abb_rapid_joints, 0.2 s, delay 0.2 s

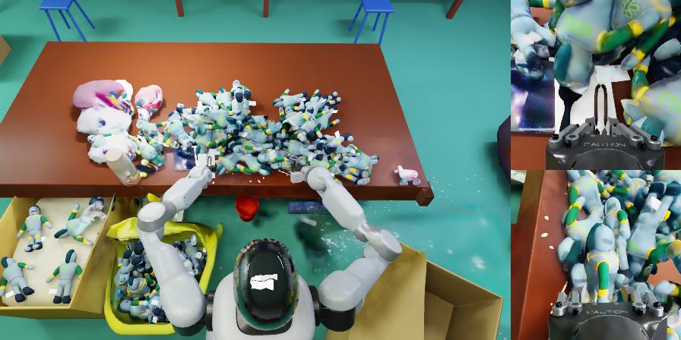R joints -13 47 -22 84 -16 -14 -37, 693 -167 433, 70 35 -62, 67 -2 74, 55. L joints -12 -61 70 -52 -108 20 -23, 764 237 301, 64 -2 -77, -2 -100 0, 18. Camera -81 33 1673, 51 -3 -86, -4 -100 1
T_ROB_R: MoveAbsJ [-12.7,46.6,-21.6,84.2,-16.4,-13.9,-37.1], vmax, fine, tool0;
T_ROB_R: g_MoveTo 55.0;
T_ROB_L: MoveAbsJ [-12.1,-60.9,70.1,-51.9,-107.5,19.5,-23.4], vmax, fine, tool0;
T_ROB_L: g_MoveTo 18.1;

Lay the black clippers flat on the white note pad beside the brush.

T_ROB_R: g_MoveTo 55.7;
T_ROB_L: MoveAbsJ [-10.8,-63.1,69.8,-48.6,-108.3,18.6,-24.0], vmax, fine, tool0;
T_ROB_L: g_MoveTo 14.2;
